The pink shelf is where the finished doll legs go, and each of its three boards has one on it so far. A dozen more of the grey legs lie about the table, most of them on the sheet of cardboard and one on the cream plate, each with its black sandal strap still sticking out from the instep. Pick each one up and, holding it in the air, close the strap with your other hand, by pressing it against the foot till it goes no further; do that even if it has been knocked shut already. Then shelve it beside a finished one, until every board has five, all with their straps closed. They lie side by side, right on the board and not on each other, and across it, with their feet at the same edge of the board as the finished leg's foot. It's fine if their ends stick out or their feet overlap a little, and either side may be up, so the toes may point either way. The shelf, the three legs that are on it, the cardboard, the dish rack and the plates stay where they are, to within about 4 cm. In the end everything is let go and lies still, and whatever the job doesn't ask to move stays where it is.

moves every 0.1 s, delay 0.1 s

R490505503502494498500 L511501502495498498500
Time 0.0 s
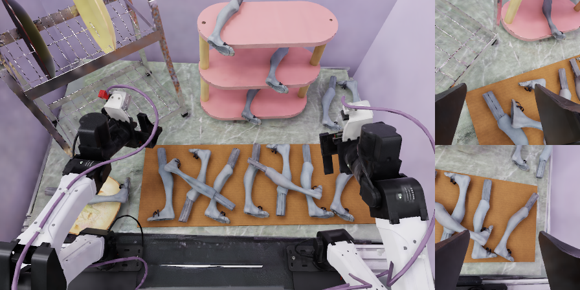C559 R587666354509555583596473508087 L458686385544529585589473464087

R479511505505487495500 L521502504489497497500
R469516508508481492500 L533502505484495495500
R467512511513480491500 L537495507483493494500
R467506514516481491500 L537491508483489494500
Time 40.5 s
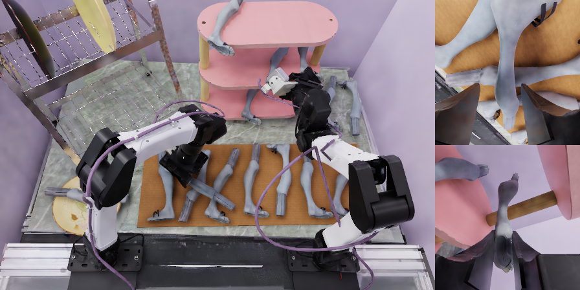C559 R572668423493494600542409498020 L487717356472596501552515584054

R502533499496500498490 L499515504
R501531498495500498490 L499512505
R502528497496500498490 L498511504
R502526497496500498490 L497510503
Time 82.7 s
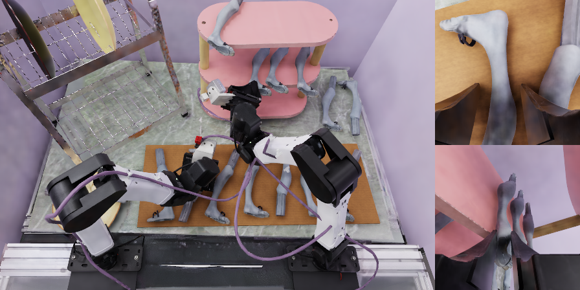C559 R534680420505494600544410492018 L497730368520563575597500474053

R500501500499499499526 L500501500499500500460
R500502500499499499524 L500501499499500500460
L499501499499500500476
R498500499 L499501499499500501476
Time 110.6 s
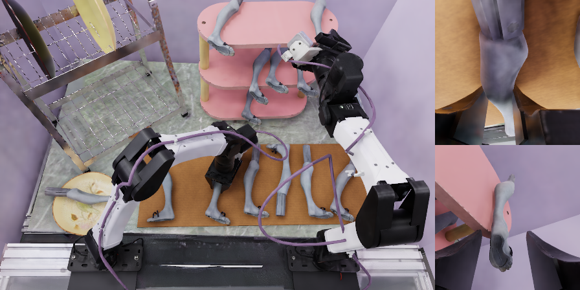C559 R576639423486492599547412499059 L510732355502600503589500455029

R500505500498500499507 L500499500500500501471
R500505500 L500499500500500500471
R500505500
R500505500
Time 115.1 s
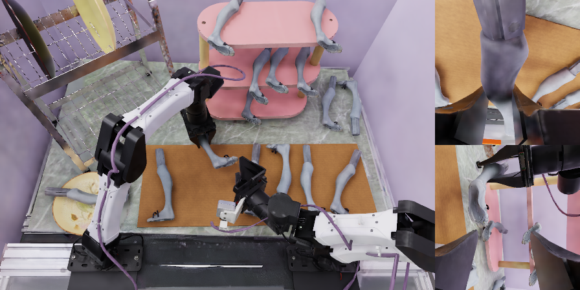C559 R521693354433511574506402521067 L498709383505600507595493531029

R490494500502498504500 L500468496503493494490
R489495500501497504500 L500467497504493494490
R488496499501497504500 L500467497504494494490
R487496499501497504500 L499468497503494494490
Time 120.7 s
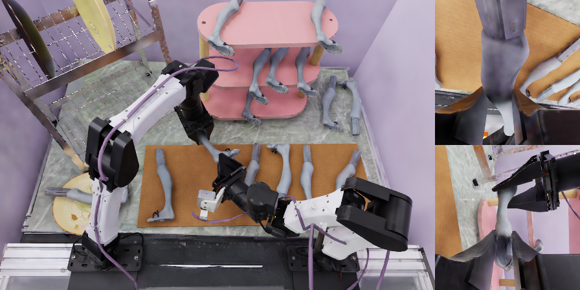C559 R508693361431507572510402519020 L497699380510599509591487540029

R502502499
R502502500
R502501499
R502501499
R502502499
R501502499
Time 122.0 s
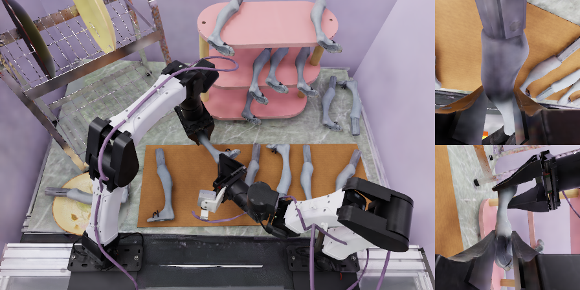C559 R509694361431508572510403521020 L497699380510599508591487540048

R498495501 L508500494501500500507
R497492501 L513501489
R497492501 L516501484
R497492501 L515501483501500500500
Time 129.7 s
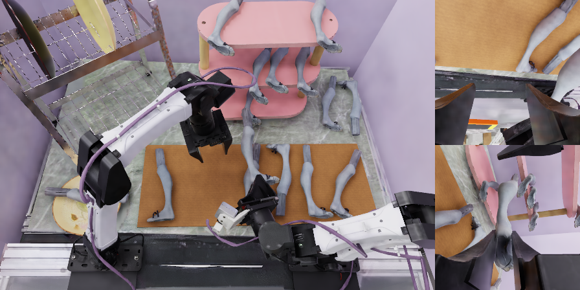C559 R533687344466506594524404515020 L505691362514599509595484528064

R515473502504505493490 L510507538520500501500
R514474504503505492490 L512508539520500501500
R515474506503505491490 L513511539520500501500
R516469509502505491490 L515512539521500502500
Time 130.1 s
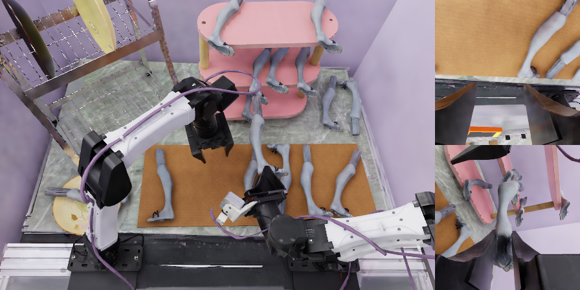C559 R536675345470502595529405511020 L507694363513598513596484523061

R513475507502503492490 L514511538520500502500
R512475508502503492490 L516511539520500501495
R509477509502502491490 L517514540520499501495
R509472512501502491490 L519518540520500502500
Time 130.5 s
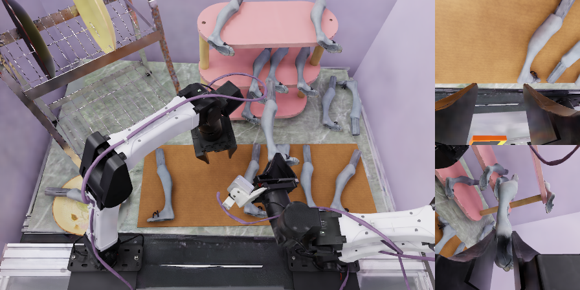C559 R541663348477499597533406507020 L509696364513598518597484518058

R506477509501500492490 L518516539519499502500
R503476511501499493490 L522518539519499502500
R500478513501498492490 L524522540519499502500
R499472517501498492490 L526525539519500503500
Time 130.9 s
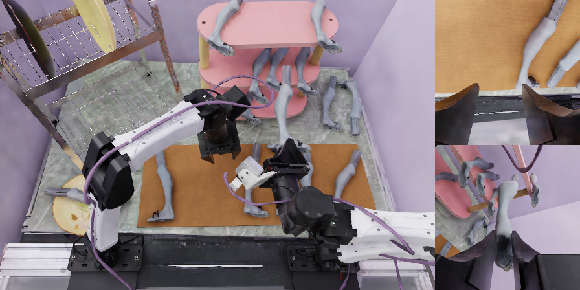C559 R547652351483497599537407503020 L513699364514596523598483512056

R496479513500497493490 L523522538518499502500
R493481515500496493490 L526521538519499502500
R490483519500495492490 L529520538521499501500
R490479525500496492490 L534521538522500501500
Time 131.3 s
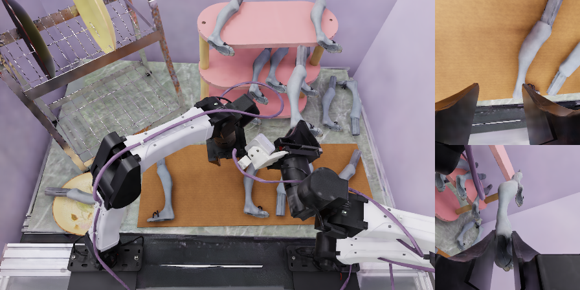C559 R551640356488493599541409499020 L518704365513595527599484507056

R489484520499495493490 L530518536521500501500
R488486523499494494490 L533517535521500501500
R487490528498494495490 L535515536523500500500
R489487535498496497490 L541515535524500500500
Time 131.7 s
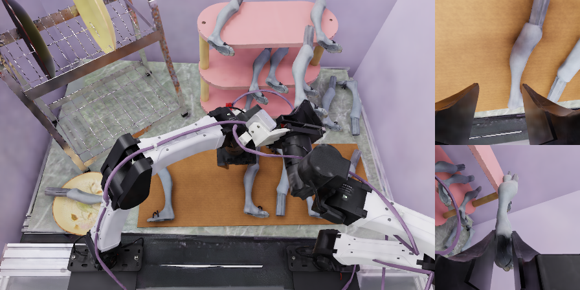C559 R552632364492492599539408496020 L524709364513594533599487499056

R488492528498495498490 L538510535523499499500
R486496530497493499490 L541505535524499498500
R487500534496493499490 L542501535525499497500
R491498542496495501490 L546500535526499496500
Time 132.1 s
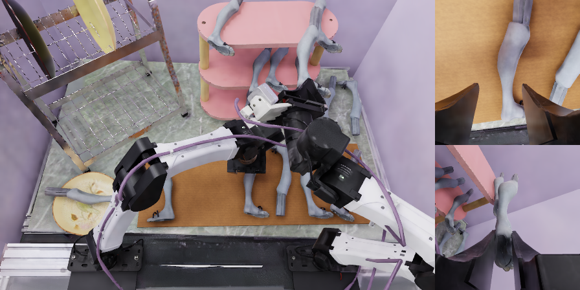C559 R554626374496491599540409493020 L532714363512591539599491491056

R489502533496494501490 L540500533524498496500
R488506533496493501490 L540500531524498496500
R489507535496493501490 L540499530524498496500
R493504544496495502490 L545497530525499496500
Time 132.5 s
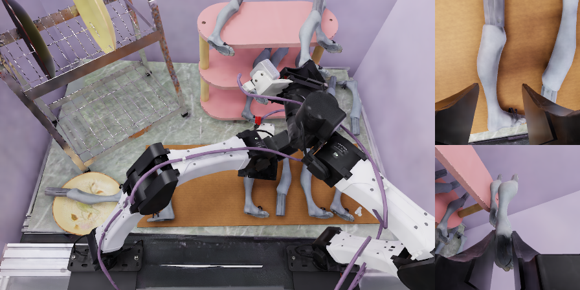C559 R555624385498492600541409493020 L540716361514588546598493484056

R492506535496495502490 L539497529523498495500
R490507535496494503490 L538497527523498495500
R491507535497493503490 L537497527523497496500
R495506541497495504490 L541496527524497495500
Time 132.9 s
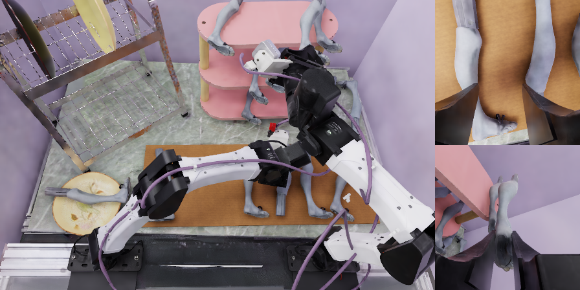C559 R557624397500494600543410495020 L548718359516584552597495477056

R494508535497495503490 L538496526523496495500
R492508530498495504490 L532497524521496495500
R491505524499494504490 L528495526521495494500
R493501522500495504490 L527494529520495493500
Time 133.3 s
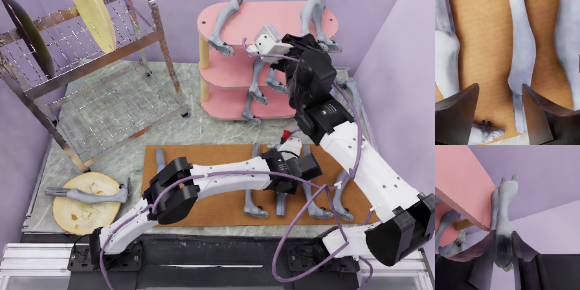C559 R559626408501497600544410497020 L555720357518580558596499472056

R495500520500495504490 L527494529519494493500
R493500517501495504490 L526494528518494493500
R492500514501495504490 L525493528518494493500
R492500512501495504490 L521494526517494493500
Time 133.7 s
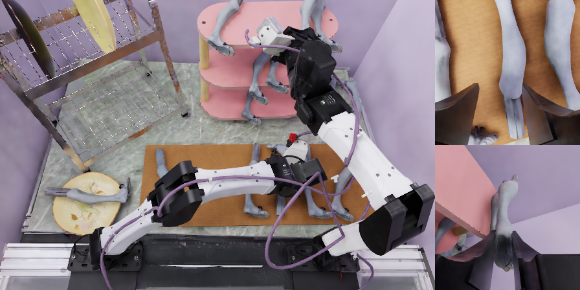C559 R560627414501498600545411498020 L558720356519577561595500470056

R492500511501496503490 L521493527517494493500
R493499511501496503490 L522493527516493492500
R493499511501496503490 L522494527516493492500
R493499509501496503490 L520494527515493492500
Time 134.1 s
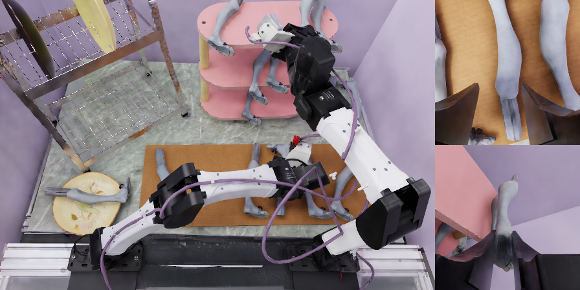C559 R560627417500498600545411498020 L560721356520575563595502468056

R493499506501496503490 L518493527515493493500
R492499503501496503490 L517492528514493492500
R492499502501496503490 L516492528514493492500
R492499502501497503490 L515493527514492492500
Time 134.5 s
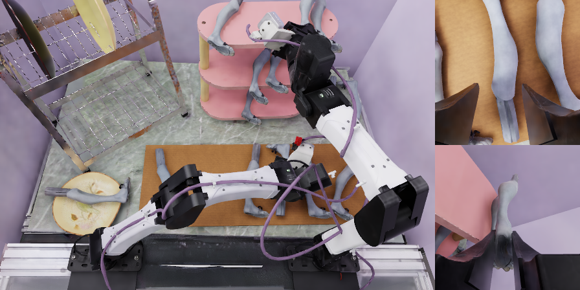C559 R561627419500498600546411498020 L561721356520575563595502467056

R492499502501497503490 L515493527514492492500
R493499502501497502490 L514493525513493493500
R494500501500497502490 L511491522511494493500
R495500500 L508488518509494494500
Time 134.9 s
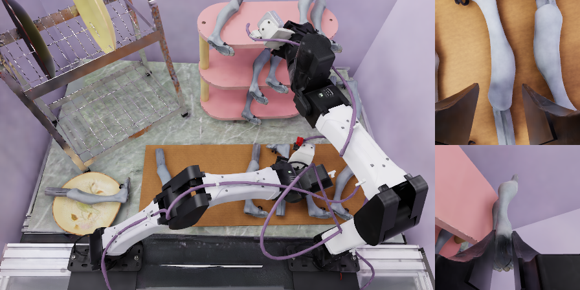C559 R560627419498497600548412498020 L563722358520571568595502469056

R497500500 L506487514507496495500
L504490509505497496500
L501497505502498498500
R499502500 L498501501
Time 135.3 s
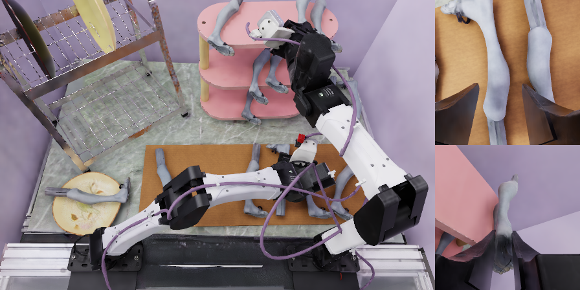C559 R559626419497497600549413499020 L566719362522565573596499472056

L497503499
L497503499
L497503499
L497503499
L497503499
L497503499
L497503499
L497502499
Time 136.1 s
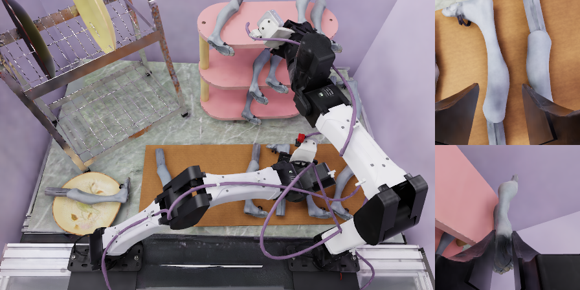C559 R559626419497497600549413499020 L566719362521564574596499473056

L498501499
hold
hold
L500499498
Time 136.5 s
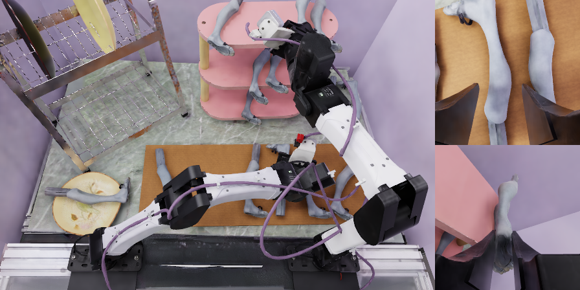C559 R559627419497497600549413499020 L565719362521564574596499474056

L500499498
hold
L501498499
L501498499
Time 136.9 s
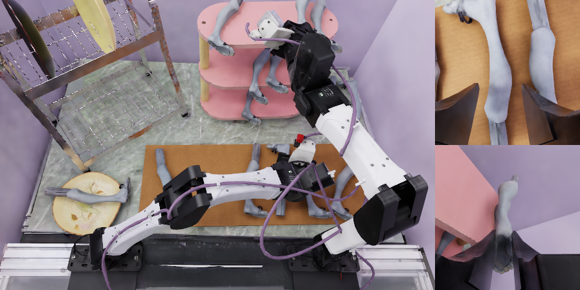C559 R559627419497497600549413499020 L565720362521565573596499473056

L501498500
R499505502502499498490 L502508509501499499500
R498510504503498496490 L503517516
R498512504503498496490 L503519518
R498521505502498497490 L504525518
R499525506 L505529514
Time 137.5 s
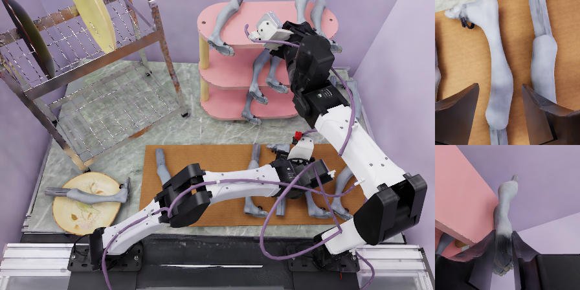C559 R558627420496495600547412498020 L565720365520565573597498475056

R500525506 L506528509
R502523505500500499490 L506525506
R502520505 L506521506
R503519505 L505518507
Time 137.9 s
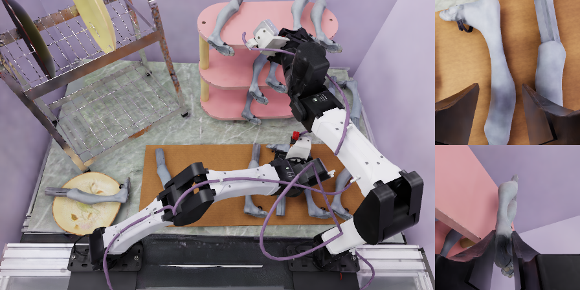C559 R558632421495496600547412499020 L565725368520565573597497476056

R504519505 L504517507
R504521504499501499490 L504515506
R504521504 L504513504
R503520503498500498490 L504512503
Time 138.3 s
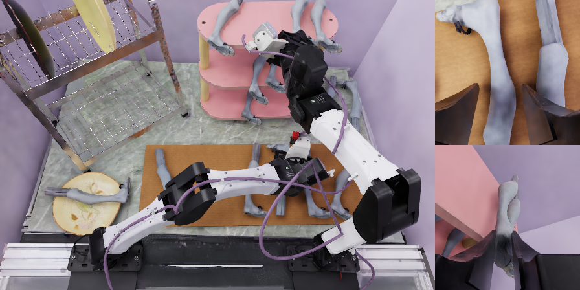C559 R558635421495496600547412498020 L565727369520565573597497476056

R503517503 L504512502
R504515502 L504511503
R504514502 L503510502
R503514502 L502506502
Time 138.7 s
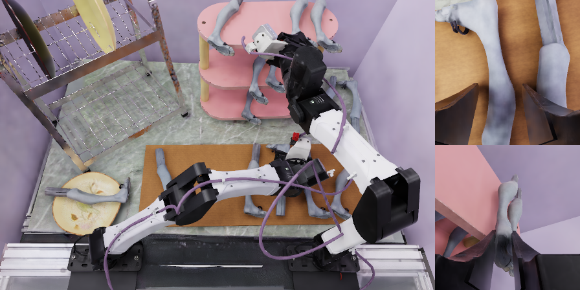C559 R558636422495496600546411499020 L566729369520565573597498475056

R503514502 L502500501
R503514502
R503512501
R502506501
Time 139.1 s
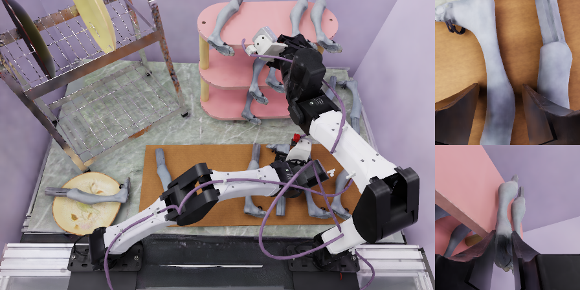C559 R558638422495497600546411500020 L566730369521565573597499474056

R501502500
hold
hold
hold
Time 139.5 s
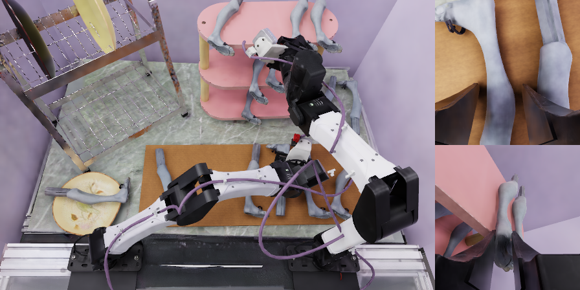C559 R559639422495497600545411500020 L566730369521565573597499474056

hold
R500501500499501500540 L500499501500499500460
R500501500499501500540 L500499501500499500460
R500501500500501500540 L500499500500499500460
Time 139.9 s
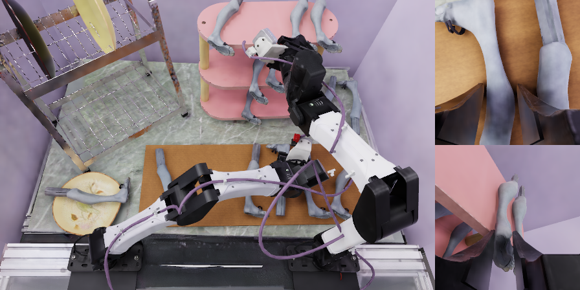C559 R559639422495497600545411499039 L567730369521564574597499474037

R500501500499500500511 L498499499500499501470
R499502500499500500507 L498499499500499501471
R499502500 L498499499500499501471
R499502500
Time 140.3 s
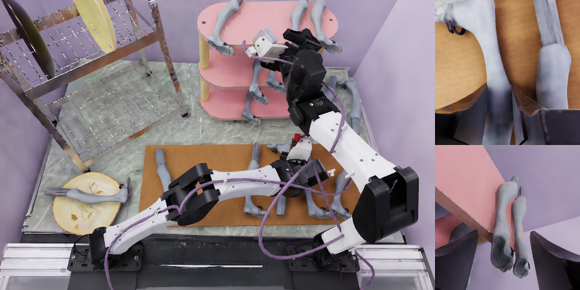C559 R559639422495496600545411499066 L567730370520565574597499474029

R499502500
R499502500
R500503493 L500494500
R501504487 L500489500
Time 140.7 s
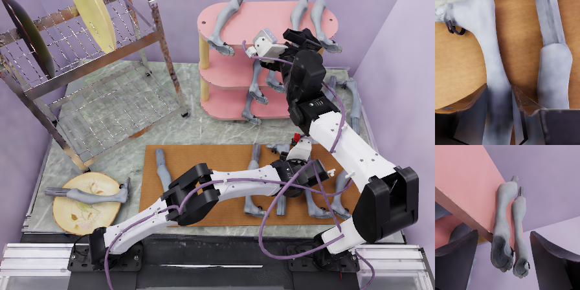C559 R559639422495496600545411499066 L566730369520565573597499474029

R501507476 L500479500
R502507466498500499500 L501471500
R499500456498495499500 L501464500
R497493450498490499500 L500459500
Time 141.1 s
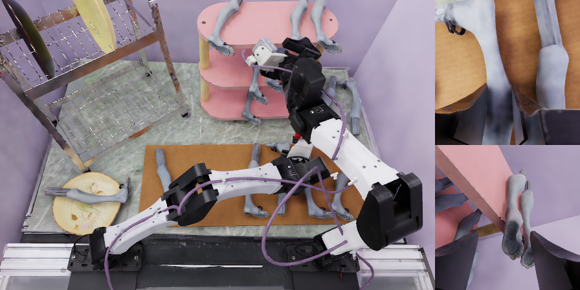C559 R559643417494500600544410502066 L566726369519566573597500475029

R497494456498489498500 L498464500
R494489460499484498500 L494471501500502501490
R489486464499479497500 L490478503499504502490
R488491473498480496500 L490483504499504502490
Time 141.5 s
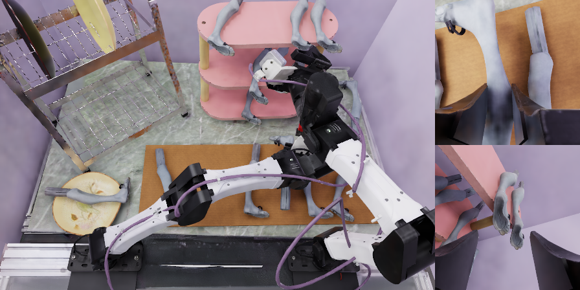C559 R559637404485498599544411505066 L567718370519565573597499475029

R488490473499479496500 L480479511497510503490
R488489474500478496500 L470473517495515503490
R490494481500482497500 L476468515497514501490
R488495482501483497500 L480460519498516496490
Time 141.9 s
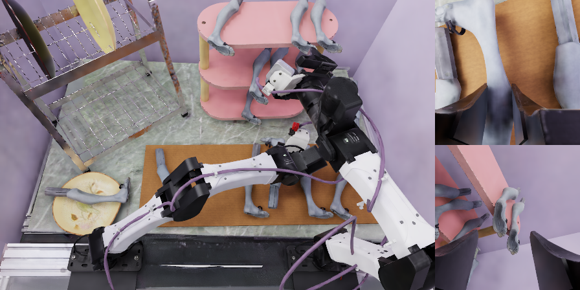C559 R557633396467498595541410512066 L557721372516572567595508470029

R485499484502483498500 L482461516499520494490
R486502485501484497500 L479471509498522497490
R484508484501483497500 L477472507498525496490
R481511483501482496500 L476470512500525494490
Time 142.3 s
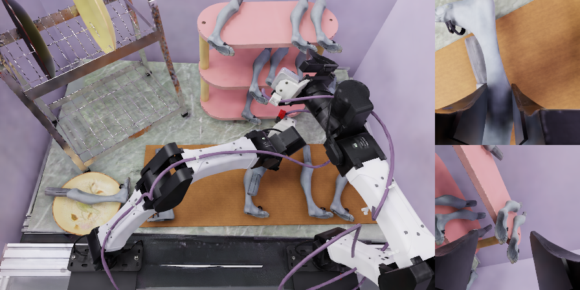C559 R554631393454496589538409516066 L547718377521577560590508458029

R480515483501482496500 L474472511500525494490
R478517483502481496500 L473470510501525493490
R477519482503481497500 L475470508502527492490
R478516482504481498500 L476473504502527493490
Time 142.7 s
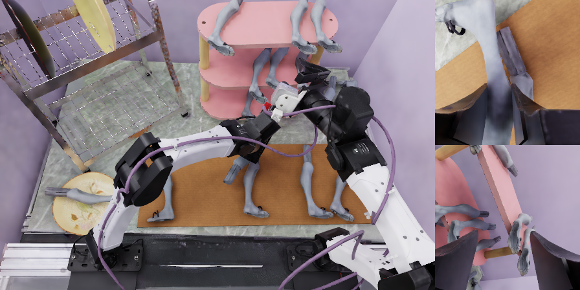C559 R549637389441499581532408523066 L534716380529581551582506444029

R476518481504480498500 L475473502502528493490
R475518481505480498500 L474473502503528492490
R476518481505481498500 L475475499503527492490
R475523480505480497500 L472475497504528491490
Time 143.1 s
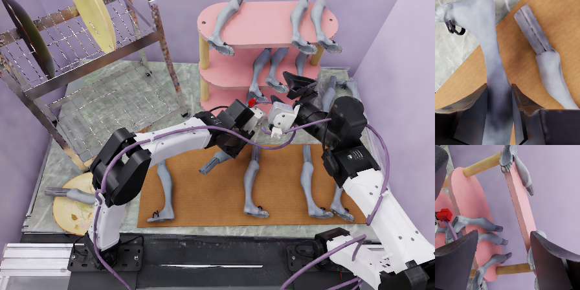C559 R542645385428501569526408529066 L521714382538583541571502429029

R473524479506479498500 L472475495504529490490
R474524479505480498500 L475477493504528491490
R473527479505480498500 L475477491505528490490
R473528479505480498500 L475479487505529491490
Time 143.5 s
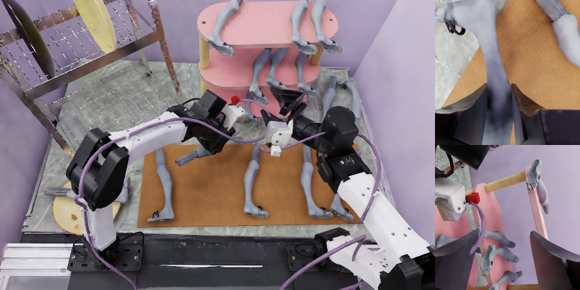C559 R537654380418502557519407531066 L509712383548582532557499418029

R472531479504480498500 L474482482504529491490
R472534478504480497500 L474482480504529491490
R473532476504481498500 L475483478504529491490
R473533475504481498500 L475484475503529491490
